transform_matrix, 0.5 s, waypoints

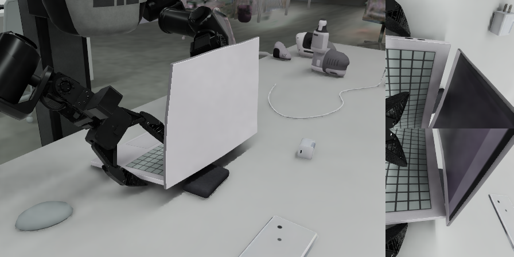R 310 -126 37, 51 52 -68, 8 -82 -57, 92. L 310 98 38, 54 -50 -68, -5 -82 57, 92. Camera 753 -629 443, -53 73 -43, 80 60 3
right matrix: 0.859 0.081 0.506 0.310 -0.232 -0.819 0.525 -0.126 0.457 -0.568 -0.684 0.037; gripper: 0.092
left matrix: 0.842 -0.046 0.537 0.310 0.273 -0.822 -0.499 0.098 0.465 0.567 -0.680 0.038; gripper: 0.092

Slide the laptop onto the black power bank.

right matrix: 0.863 0.117 0.492 0.323 -0.219 -0.791 0.572 -0.129 0.456 -0.601 -0.657 0.049
left matrix: 0.838 -0.054 0.543 0.314 0.296 -0.791 -0.535 0.059 0.458 0.609 -0.647 0.050
